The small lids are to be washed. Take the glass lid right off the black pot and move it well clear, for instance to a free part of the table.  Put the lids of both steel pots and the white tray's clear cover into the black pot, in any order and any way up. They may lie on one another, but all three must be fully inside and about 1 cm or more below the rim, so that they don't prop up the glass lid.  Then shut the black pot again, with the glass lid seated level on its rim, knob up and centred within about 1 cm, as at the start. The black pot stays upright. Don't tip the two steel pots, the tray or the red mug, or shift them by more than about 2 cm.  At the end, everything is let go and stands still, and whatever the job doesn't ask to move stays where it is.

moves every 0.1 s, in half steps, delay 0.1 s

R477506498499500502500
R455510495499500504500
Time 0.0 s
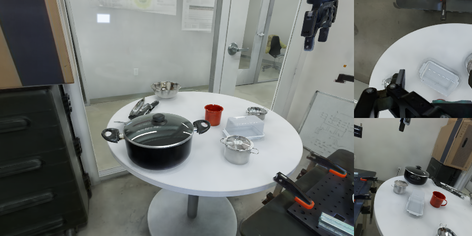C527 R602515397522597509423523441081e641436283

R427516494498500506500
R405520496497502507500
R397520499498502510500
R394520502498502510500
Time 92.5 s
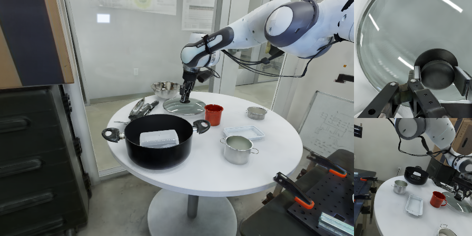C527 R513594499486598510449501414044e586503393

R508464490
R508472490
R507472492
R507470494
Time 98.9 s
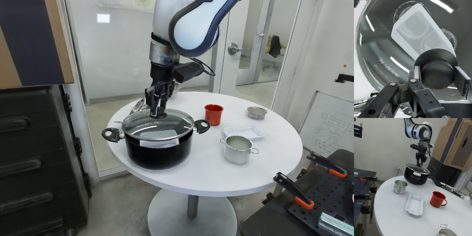C527 R486568397487599506449498414044e587441354

R505502510506500502490
R503500508506500502490
R503500508506500502490
R504500506
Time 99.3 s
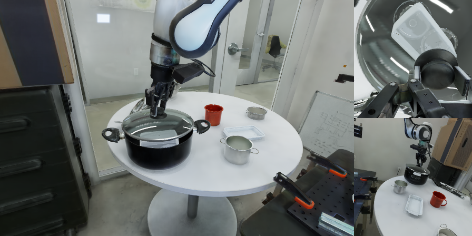C527 R486568397486599507449499414044e587441354

R505500504
R504498501
R504496501
R503494499
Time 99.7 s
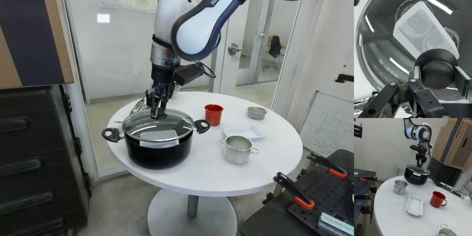C527 R486569398486599508449500414044e587441354

R503494499
R503494499
R504496500
R504498500
hold
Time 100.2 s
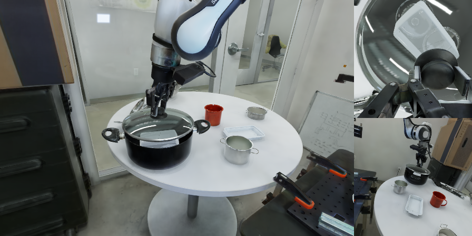C527 R486568398486599508449500414044e587441354

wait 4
R497508501
R497516503
R497518503
R495524502
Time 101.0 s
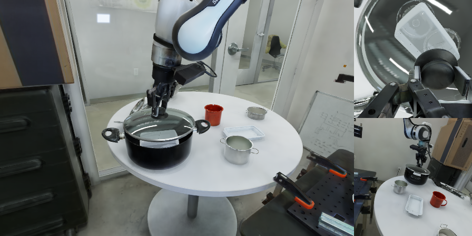C527 R487568398486599509448500414044e587441353

R492526503
R489530502
R489532502
R487534501
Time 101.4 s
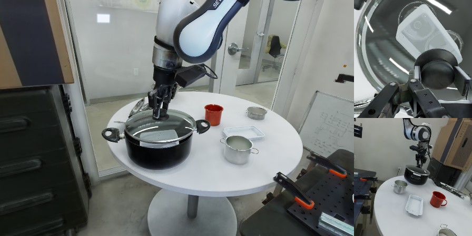C527 R488570398486599509448501414044e587441354

R487530501
R487524501
R487518501
R487512501
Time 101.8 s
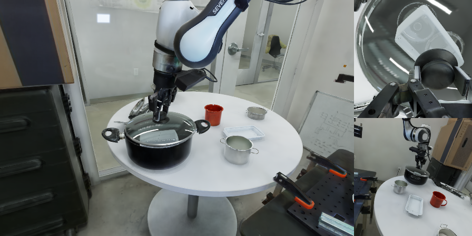C527 R488572398486599509448501414044e586442355

R487512501
R489510502
R490508503
R490506503
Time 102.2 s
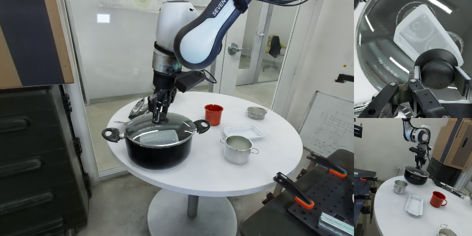C527 R488573398486599509449500414044e585442355

R492506503
R494502504
hold
hold
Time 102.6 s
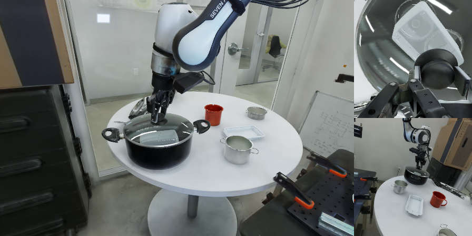C527 R486574398485599508449500414044e585443356

hold
R503500499
R503500499
R503500499
R503500499
R503500499
R503500499
R503500499
R503500499501500498537
R503500499501500498537
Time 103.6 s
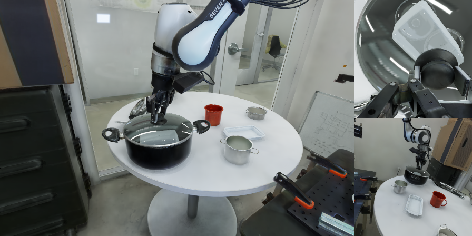C527 R486574399485599509449500414044e585444356

R503498499501500498537
R507500498501502498530
R511504498499502497522
R512506496499502497513
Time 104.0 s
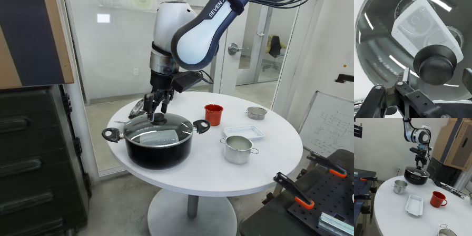C527 R485573399485598509449500414073e584444356

R510504495
R508504495
R506502496
R506502496
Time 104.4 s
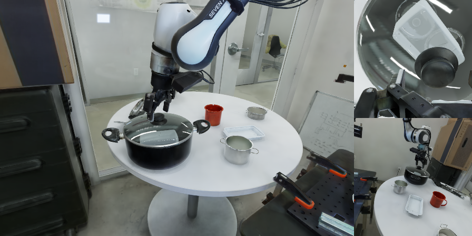C527 R486574399486599509448500415081e584444356

R503500497
hold
hold
hold
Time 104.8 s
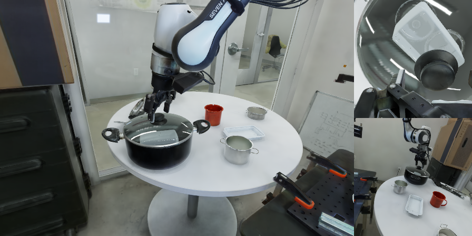C527 R486574398486599509448500415081e585443356

R503478497
R506460496
R514426491
R524400483
R538382474
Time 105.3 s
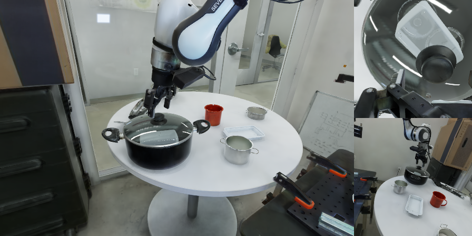C527 R487569399486599510447501415081e587441353

R551376468
R555394468498494499500
R555412470498494499500
R539448476498494499500
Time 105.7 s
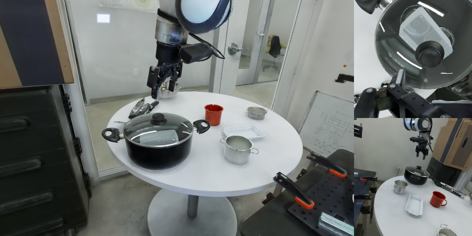C527 R492552395486599510446501416081e595433343

R525474484498494499500
R512494492496494500500
R504504495496494500500
R499506497495494502500
